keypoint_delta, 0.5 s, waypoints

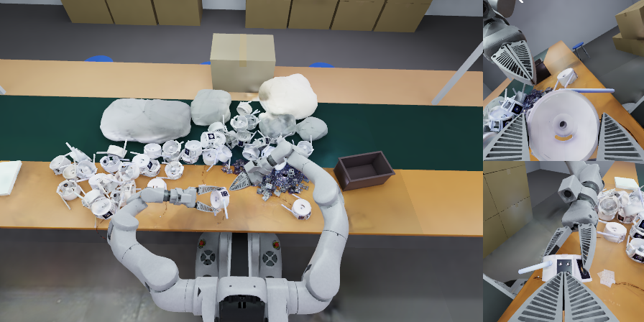R -22 1164 604, -74 62 -28, -39 -6 92, 0. L -95 1227 576, 95 30 8, -8 49 -87, 106. Camera 1373, 2 83 55, 100 -2 0

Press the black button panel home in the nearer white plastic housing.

R504497502500499499500499499 L500500500503481533497519466
